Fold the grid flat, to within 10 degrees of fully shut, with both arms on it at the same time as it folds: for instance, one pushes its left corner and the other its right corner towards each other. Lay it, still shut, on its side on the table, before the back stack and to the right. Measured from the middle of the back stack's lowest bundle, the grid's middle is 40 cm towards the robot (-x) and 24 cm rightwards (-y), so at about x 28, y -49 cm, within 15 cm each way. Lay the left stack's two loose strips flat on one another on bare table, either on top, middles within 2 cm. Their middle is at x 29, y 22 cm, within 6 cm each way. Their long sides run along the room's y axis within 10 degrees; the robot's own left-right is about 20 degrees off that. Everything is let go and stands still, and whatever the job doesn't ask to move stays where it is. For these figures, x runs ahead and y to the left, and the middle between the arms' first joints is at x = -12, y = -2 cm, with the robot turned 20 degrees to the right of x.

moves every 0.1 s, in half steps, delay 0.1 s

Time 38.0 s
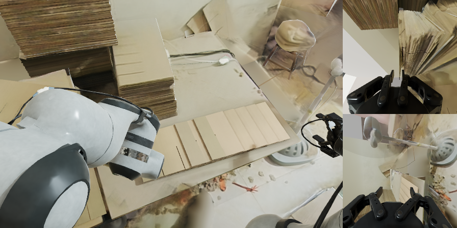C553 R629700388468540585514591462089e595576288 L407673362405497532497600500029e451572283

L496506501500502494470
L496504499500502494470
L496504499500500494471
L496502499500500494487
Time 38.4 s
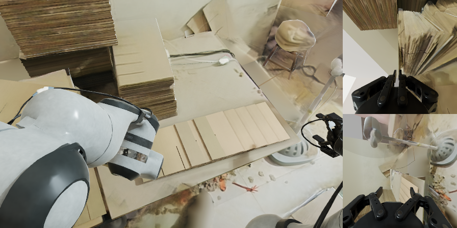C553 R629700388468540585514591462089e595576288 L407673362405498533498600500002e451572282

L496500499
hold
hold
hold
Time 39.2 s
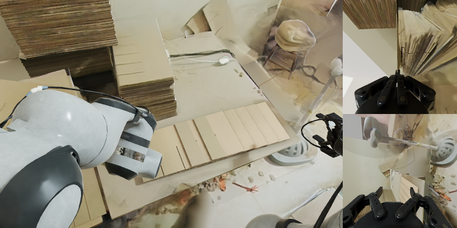C553 R629700388468540585514591462089e595576288 L407673362405501533500600500002e450571280

L516452496
L514452495
L508460492
L503474488
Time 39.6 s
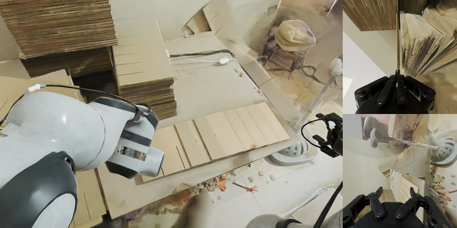C553 R629700388468540585514591462089e595576288 L409669363406501534501600499002e449570278

L500488485
L499496487
L501498490
L501498490
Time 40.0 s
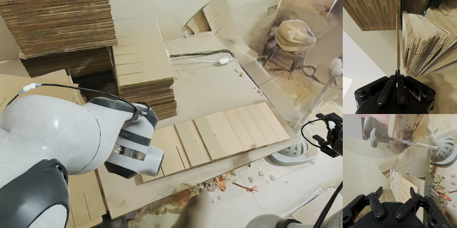C553 R629700388468540585514591462089e595576288 L408668362406501534501600499002e448569275

L502496492
L503496497
L504496499
L504498501
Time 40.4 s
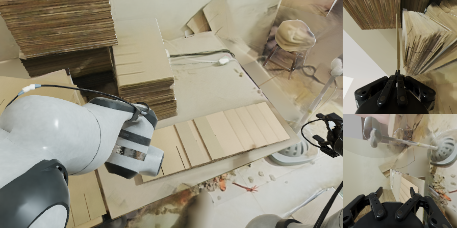C553 R629700388468540585514591462089e595576288 L408667361405500533500600499002e448569275

L503500503
hold
hold
hold
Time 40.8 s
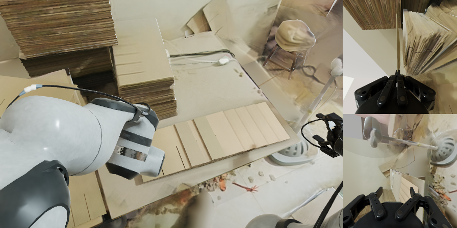C553 R629700388468540585514591462089e595576288 L409667361405500533500600500002e449569275

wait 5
L522504481502492501497
L545504462502484501497
L567504452502482501497
L581504452501482502497
L584506450499482502497
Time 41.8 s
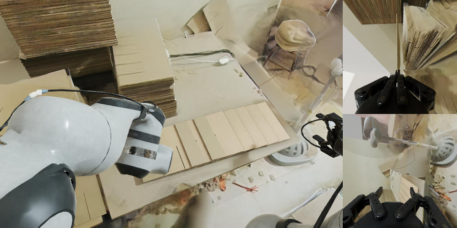C553 R629700388468540585514591462089e595576288 L416667353403501523501600500002e451570276

L580506449499480502497
L559506464501484502497
L559506464501482502497
L561508458501480502497
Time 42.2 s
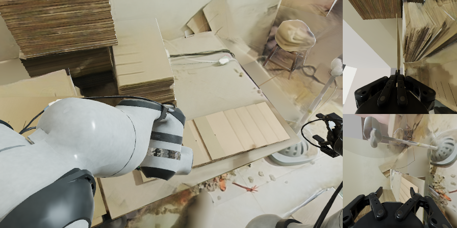C553 R629700388468540585514591462089e595576288 L427667344401501511501600499002e457572279

L569508452501478502497
L576506450501480502497
L580506449501480502497
L580506449502478501497
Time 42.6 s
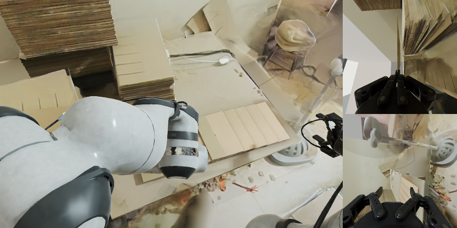C553 R629700388468540585514591462089e595576288 L438667335400501499501600499002e462574282

L562506463502484501497
L561514467502482499497
L562524463505478497497
L552524468505482497497
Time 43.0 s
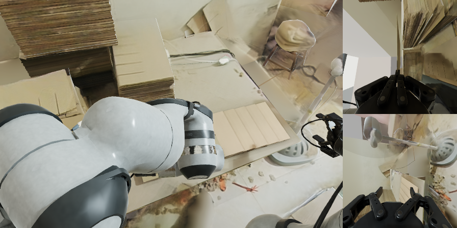C553 R629700388468540585514591462089e595576288 L447668329400502490502600499002e465577284

L543546478506482493497
L535566485508484488497
L513586489509486482497
L493600494511490476497
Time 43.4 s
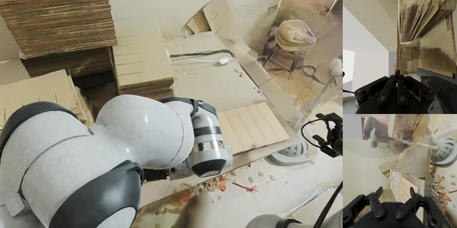C553 R629700388468540585514591462089e595576288 L453677324402509482508600502002e468580288

L474604495511492474497
L455598490511492474497
L443594481513494476497
L442582476512496478497
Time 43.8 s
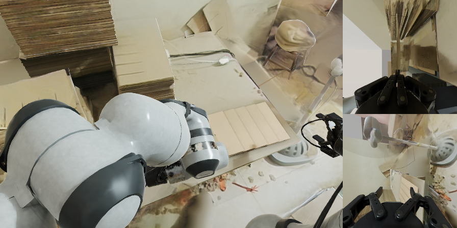C553 R629700388468540585514591462089e595576288 L450690324404519480518598506002e468581291

L437576471510498480497
L434570470509500482497
L438556475509500484497
L435548480508502488497
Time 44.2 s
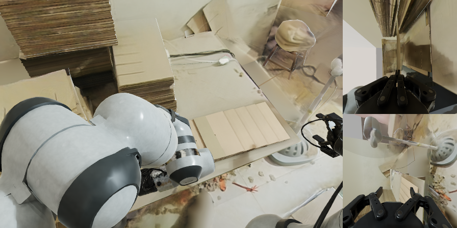C553 R629700388468540585514591462089e595576288 L443702319406526477525596509002e466581292

L431546486508504492497
L445530496508506494497
L461518500506506493497
L476508506505506495527
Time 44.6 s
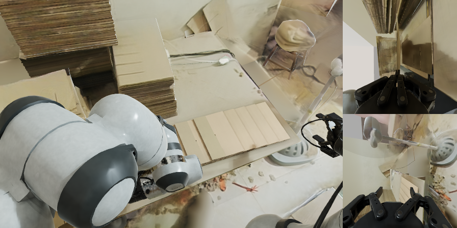C553 R629700388468540585514591462089e595576288 L436707316407528476526596510002e465581293

L485504510505506495527
L486502513505506495527
L487502511505506495515
L488502507505506495500
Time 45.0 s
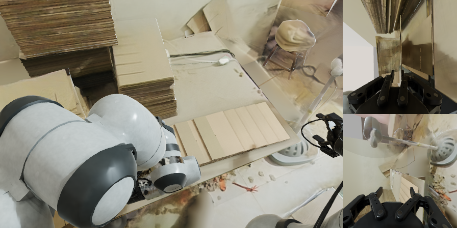C553 R629700388468540585514591462089e595576288 L436708317407528478526596511029e464581293

L489500501503504495500
L494496498
L498494499
L502496501
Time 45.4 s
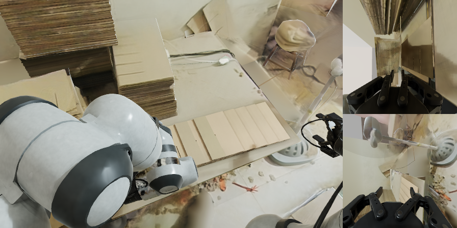C553 R629700388468540585514591462089e595576288 L434708317407530480528595512029e463580292

L504498501
hold
L502504501
L511534505504500486500
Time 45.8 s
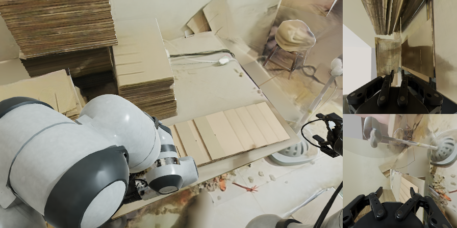C553 R629700388468540585514591462089e595576288 L434707317407531481529595512029e462579291

L520562510510500472500
L519576507513498466500
L511574505515498467500
L515552504512498480500
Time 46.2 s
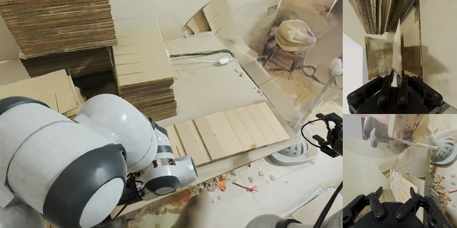C553 R629700388468540585514591462089e595576288 L438719318414548483545587517029e461579291

L521532506507498489500
L548510515
L572500524
L565498522
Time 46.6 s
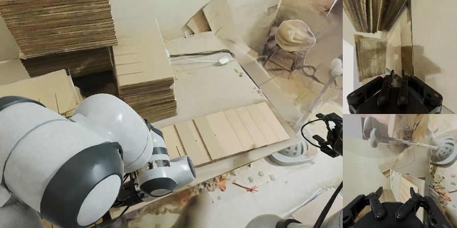C553 R629700388468540585514591462089e595576288 L442722320416552485550585519029e461579291

L560456514501496504540
L552416506498494508540
L549378503496492507540
L548350505495494503540
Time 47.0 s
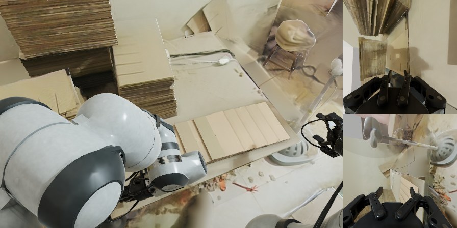C553 R629700388468540585514591462089e595576288 L449714323415551486548585520055e461577288

L537380500496496501534
L524422494496496499520
L514464485494496498507
L510490480491496502500
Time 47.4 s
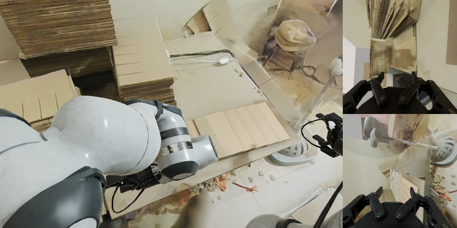C553 R629700388468540585514591462089e595576288 L453699326416552487549584522089e458572280

L506502477491496504500
L508502479491496502500
L508502486493496502500
L508502494
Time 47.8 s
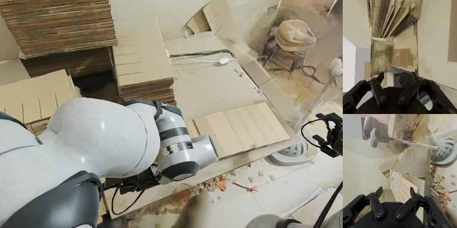C553 R629700388468540585514591462089e595576288 L453699323416551485548585520089e457572279

L504502499
L505502505
L504502507
L504502507
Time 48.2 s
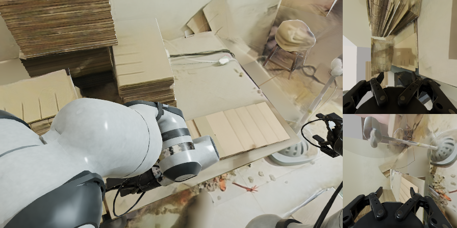C553 R629700388468540585514591462089e595576288 L453699323415551484548586520089e458572279

L503500505
hold
hold
hold
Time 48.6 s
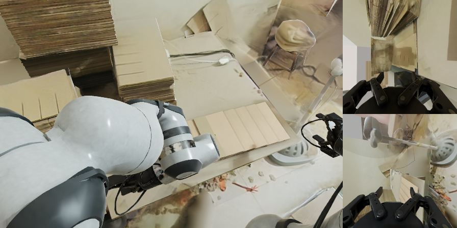C553 R629700388468540585514591462089e595576288 L454699324415551483547586520089e458573280

hold
hold
hold
hold
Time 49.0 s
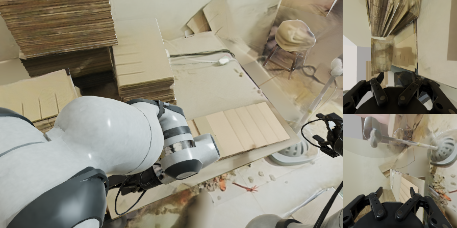C553 R629700388468540585514591462089e595576288 L454699324415551483547586520089e459573280

hold
hold
hold
hold
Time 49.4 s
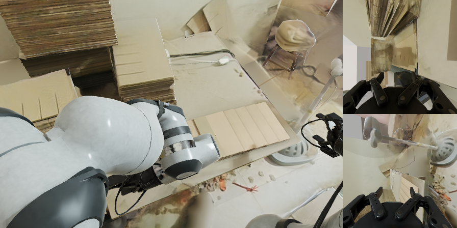C553 R629700388468540585514591462089e595576288 L454699324415551483547586520089e459573280

hold
hold
hold
hold
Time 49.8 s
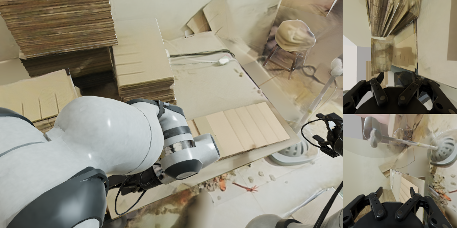C553 R629700388468540585514591462089e595576288 L454699324415551483547586520089e459573280

done
